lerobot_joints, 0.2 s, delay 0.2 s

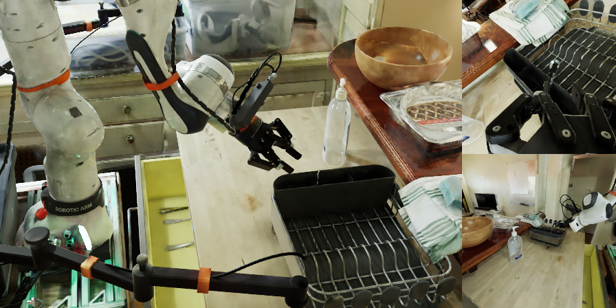R joints 25 -7 -21 -155 -125 143 -10, 502 -34 214, 73 -43 -53, -64 -70 -32, 36. Camera 139 -1070 1007, 17 80 -58, 98 -20 0
{"j1.pos": 24.9, "j2.pos": -6.6, "j3.pos": -21.2, "j4.pos": -155.2, "j5.pos": -124.7, "j6.pos": 143.1, "j7.pos": -9.8, "grip.pos": 43}

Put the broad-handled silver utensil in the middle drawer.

{"j1.pos": 23.8, "j2.pos": -7.6, "j3.pos": -21.4, "j4.pos": -154.3, "j5.pos": -126.5, "j6.pos": 143.9, "j7.pos": -11.1, "grip.pos": 42}
